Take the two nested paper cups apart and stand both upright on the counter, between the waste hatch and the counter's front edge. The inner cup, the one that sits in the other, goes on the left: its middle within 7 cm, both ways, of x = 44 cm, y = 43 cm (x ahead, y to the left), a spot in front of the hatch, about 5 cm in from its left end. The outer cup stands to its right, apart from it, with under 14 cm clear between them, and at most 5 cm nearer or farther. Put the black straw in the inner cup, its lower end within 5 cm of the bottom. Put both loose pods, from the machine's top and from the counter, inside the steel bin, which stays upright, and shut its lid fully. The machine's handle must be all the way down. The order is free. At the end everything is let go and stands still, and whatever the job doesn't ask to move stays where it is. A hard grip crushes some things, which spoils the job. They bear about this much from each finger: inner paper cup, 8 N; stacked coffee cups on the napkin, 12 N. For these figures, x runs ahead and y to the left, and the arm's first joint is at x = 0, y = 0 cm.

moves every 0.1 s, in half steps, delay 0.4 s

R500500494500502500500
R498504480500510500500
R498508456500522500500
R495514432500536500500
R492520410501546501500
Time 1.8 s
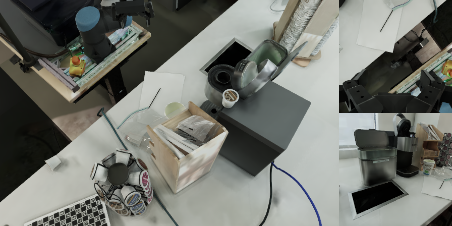C563 R468698444502600500401502489085

R484528390503556500500
R474534373503564500500
R463542358503572500500
R451550347501578501500
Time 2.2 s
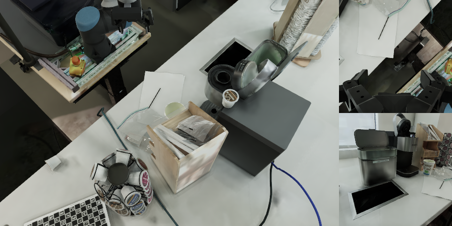C563 R467700435502600499400502504085

R439558340501584501500
R423566338501588501500
R406574337503592500500
R392582342503592500500
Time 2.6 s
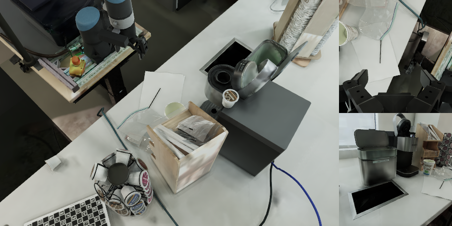C563 R462706412502600499410502543085

R380588347501594501500
R371596358501592501500
R362600371501590501500
R356602385501586499500
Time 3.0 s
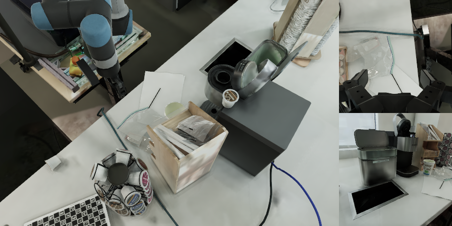C563 R448717383501600499446501584085

R356600401501584499500
R360598417501578499500
R369592433503572500500
R378586446501562501500
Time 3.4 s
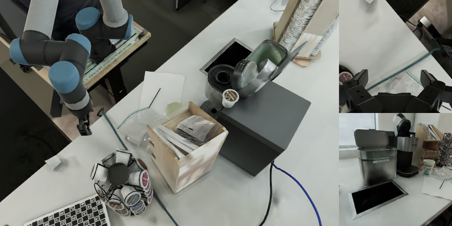C563 R425734358500600499500501600085

R394574458501554501500
R412564472500544500500
R434548481501532499500
R461532490501520499500
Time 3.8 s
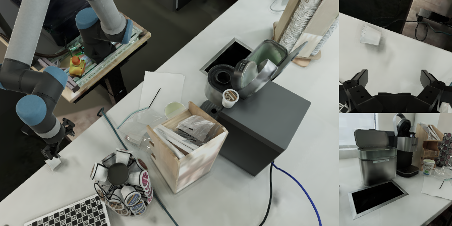C563 R401750343500600500547500588085

R483516496501508499500
R496508501
R499504501
R499504501
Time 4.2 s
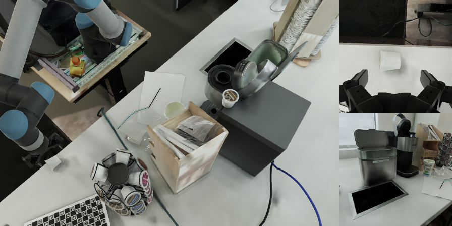C563 R386760338500600500568500574085

R500504503
R500504503
hold
hold
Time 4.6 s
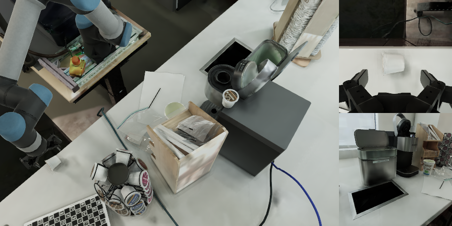C563 R384761337500600500569500572085

hold
R499532499
R496586496501496501500
R495610494
R497574497
R500524500
hold
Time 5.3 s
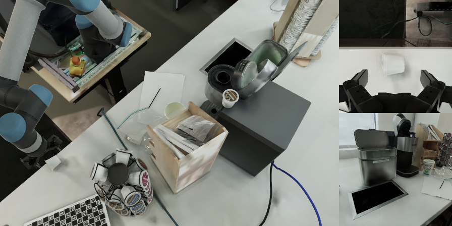C563 R384765337500600500569500572085

hold
hold
hold
R500498500500498500460
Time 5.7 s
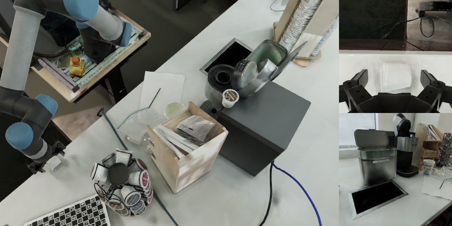C563 R384776337500600501568500573085

R500498500500498500460
R500498500500498500460
R500498500500500500460
R500498500500500500460
R500498500500500500460
R500500500500500500461
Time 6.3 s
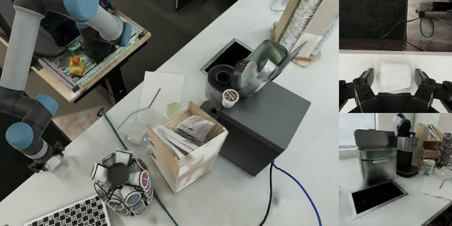C563 R384776337500600501568500574058

R500500500500500500461
R500500500500500500461
hold
hold
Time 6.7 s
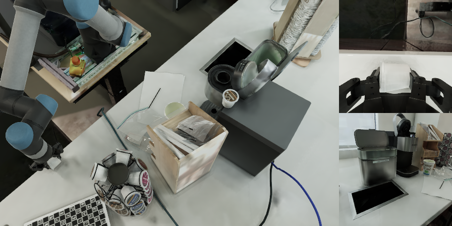C563 R384776337500600501568500574038

hold
hold
R500488500
R500476500
R500478500
R500488497
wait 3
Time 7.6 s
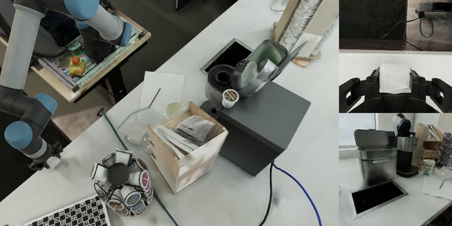C563 R384774337500600501568499574038

hold
R514492498
R554466494499500501490
R614430491497498503490
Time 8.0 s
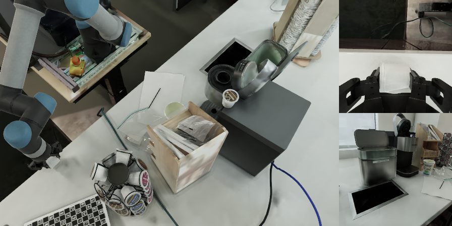C563 R384773337500600501568500574039

R674390496496498504490
R725358513494496505490
R763332540493498507490
R677384534494498505490
R687376560493498504490
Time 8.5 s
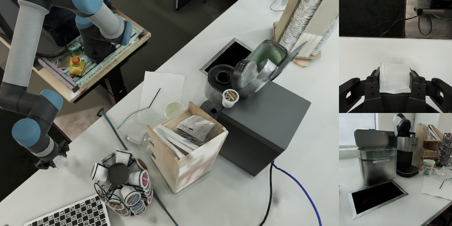C563 R396766336499600500567501574038

R709356597491496502490
R688372589493498501490
R677370615492498500490
R677358647492498500490
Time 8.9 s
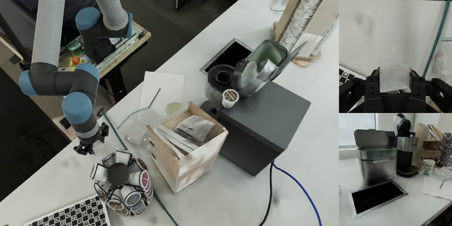C563 R435742341496600496566506575038

R658374635492496500490
R630382644492498500490
R615382663492498497490
R602396645493498498490
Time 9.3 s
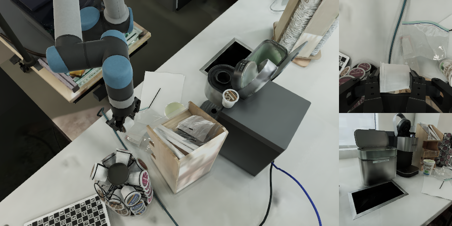C563 R468719359495600492565509576038

R573412634494498497490
R556420627494498497490
R559408649493498495490
R531442594
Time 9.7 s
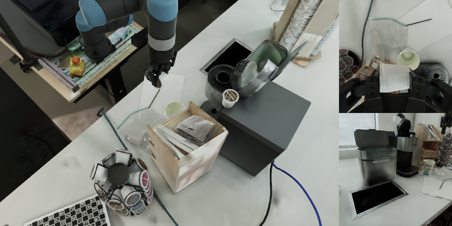C563 R494695388496599487564513576038

R512476540
R502492511
hold
hold
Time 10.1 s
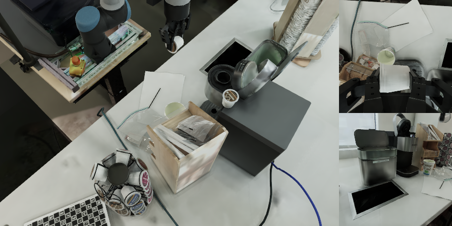C563 R504681411498599483563514576038

hold
R511500498
R544498489499500499490
R593498481497502497490
R640504476496504496490
R679516481496504496490
R710532493497504494490
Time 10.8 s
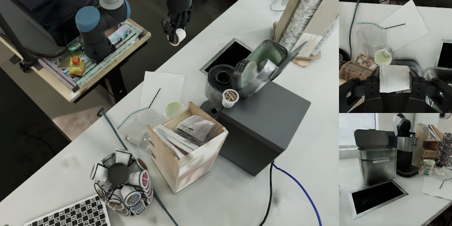C563 R507679414498599483563514576038

R729548511497504494490
R735568533497506494490
R725580552497504494490
R703588567497504494490
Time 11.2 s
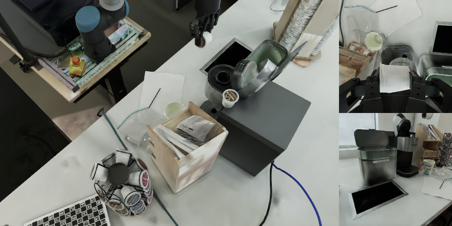C563 R532680411501598480565514575038

R669582571499504493490
R628574564499504496490
R580550544
R537528520
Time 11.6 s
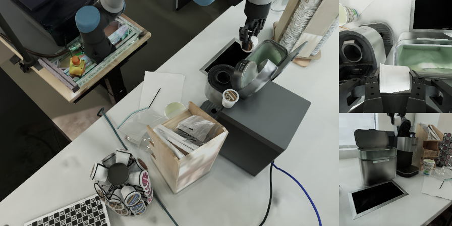C563 R573690417504598478568513573038

R510512505
R501508499
R501506499
R501504499
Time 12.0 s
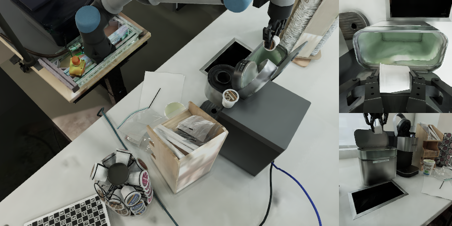C563 R594701427507597477569512571038

R501506499
R501506499
hold
hold
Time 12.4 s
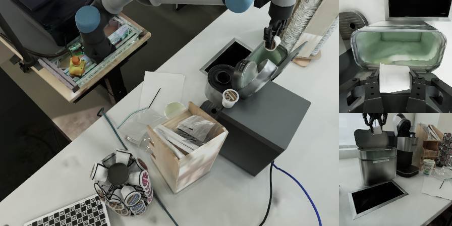C563 R594701428507597477569512571038

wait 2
R507564496503500506490
R516702494509500522490
R510828499515500535490
R501748501510500526490
R488670508508500517490
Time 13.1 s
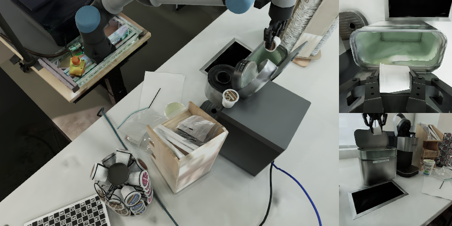C563 R595703427506597478569512571038

R494562505503500506490
R494548505503500506490
hold
hold
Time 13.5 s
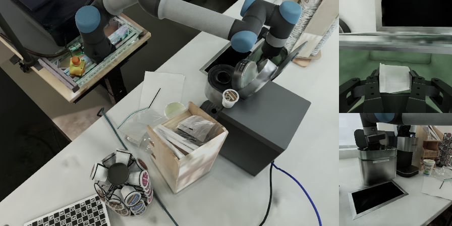C563 R596746427491598484567518572038

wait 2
R501498501500500500514
R501496501500500500513
R500496500500500500513
R500498500500500500507
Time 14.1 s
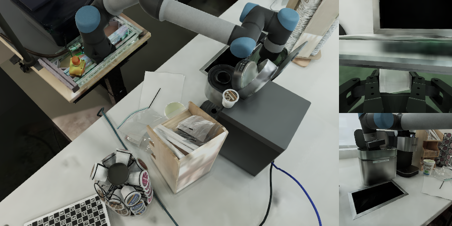C563 R595753427488598485566519572038

hold
hold
hold
hold
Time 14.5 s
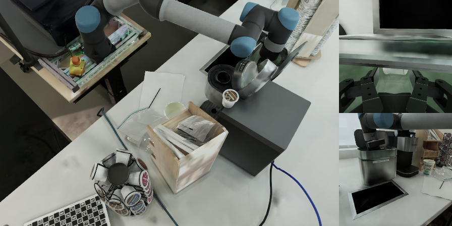C563 R595752428488598485566519572051

hold
hold
hold
hold
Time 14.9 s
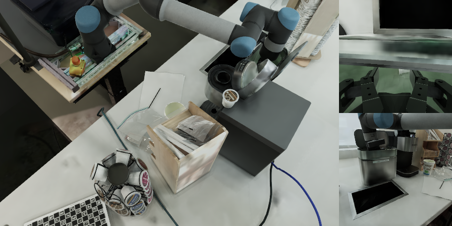C563 R595752428488598485566519572051

R498454486497498494500
R489334456488494478500
R464178422475490458500
R466234439479492465500
R434184441471490459500
R399150457464490457500
R405190464468492462500
R402248487473494470500
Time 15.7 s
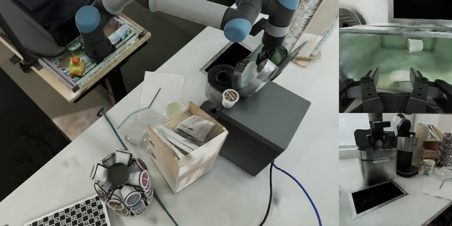C563 R592720419503597477566515574051

R427332496481496479500
R436358498482498484500
R482458501495500494500
R497494500
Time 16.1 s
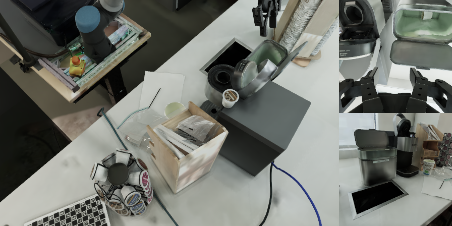C563 R578667412526588461565514574051

R500494500
R499496501
R497496500
hold
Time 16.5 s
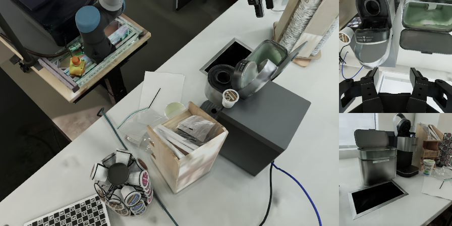C563 R569648412533583454565514574051

hold
R510508478501498499500
R534534421505494490500
R554566348508490482500
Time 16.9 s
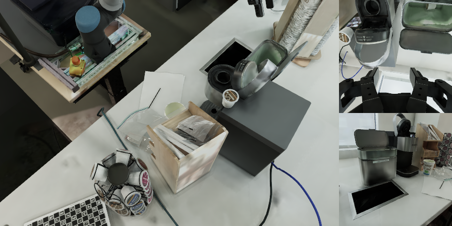C563 R569648412534582454565514574051

R557588297507486475500
R540586297505486476500
R523564350502488482500
R509534424500494492500
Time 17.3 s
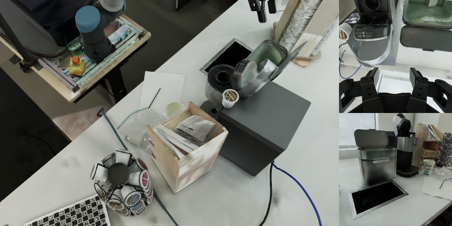C563 R572651404538582457564511576051

R502514479
R500506497
R501504499
hold
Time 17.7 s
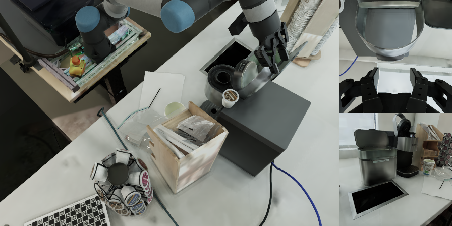C563 R579663373551577462559500581051

hold
R500504500
hold
R504514496500500500460
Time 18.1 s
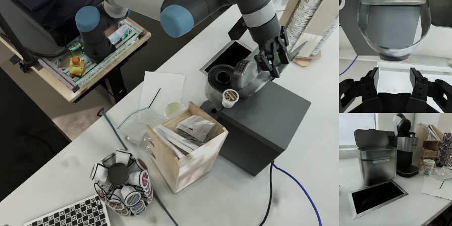C563 R579664372552577462558500581051

R510520493500500500460
R512526492500500500460
R513526494500500500467
R513530494500500500483
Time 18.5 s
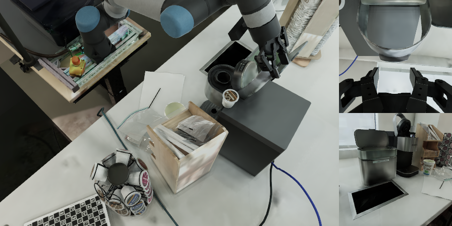C563 R579665372552577462558500581050

R512528495500500500493
R507520496
R504508499
R493498507
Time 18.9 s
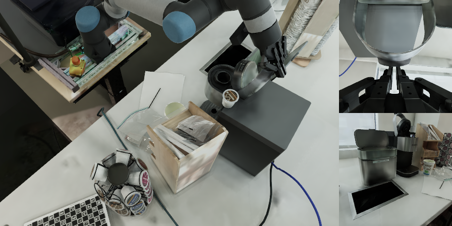C563 R581668371552576462558500581004

R485492513
R476486519
R484490512
R482490513
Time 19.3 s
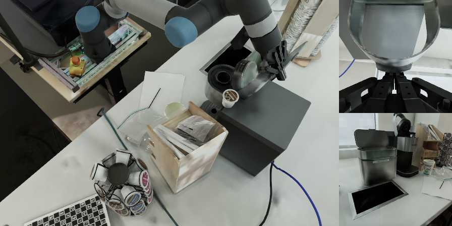C563 R582671370552576462558501581001

R481488515
R472484520
R478486514
R478486514
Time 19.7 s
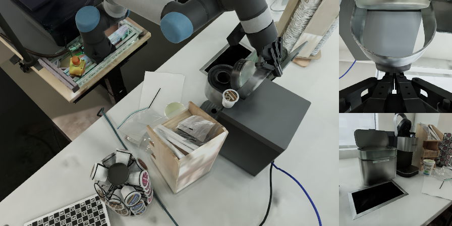C563 R579670372552577462558501581001

R477488516
R471486521
R477488516
R478490514
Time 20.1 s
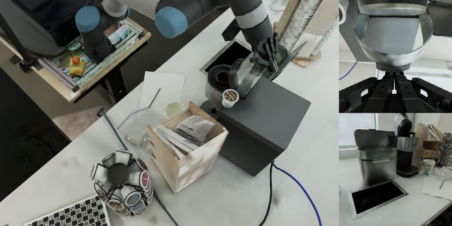C563 R576668375552577462558501581001

R477490516
R471490521
R477492516
R477492516
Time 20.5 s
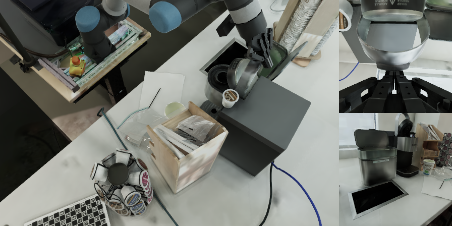C563 R572667378552577462558501581001

R477494516
R471494521
R478494514
R477494516
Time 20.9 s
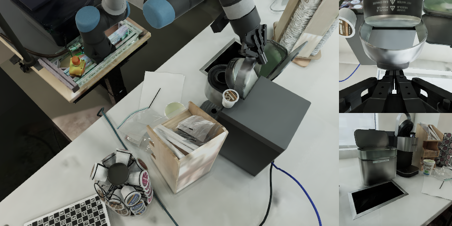C563 R568666381552577462558500581001

R477496516
R471498521
R478496514
R477498516
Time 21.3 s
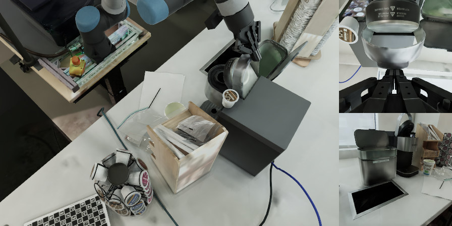C563 R564666383552577462558500581001

R477500516
R471502521
R478498514
R478500514
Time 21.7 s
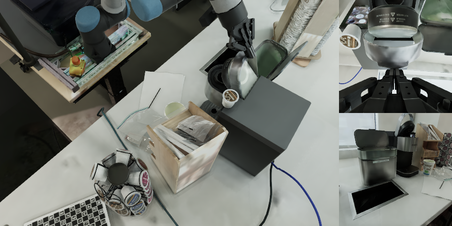C563 R560666386552577462558500581001

R478502514
R472506520
R478502514
R480506513
